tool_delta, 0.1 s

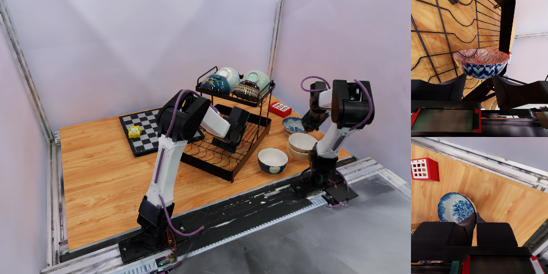R 444 715 1055, 24 76 60, 69 30 -66, 4. L 120 706 977, -3 55 83, 39 -76 52, 68. Camera 775, 0 58 81, 100 0 0

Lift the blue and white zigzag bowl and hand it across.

R499500505502500498496 L495504507498497501501
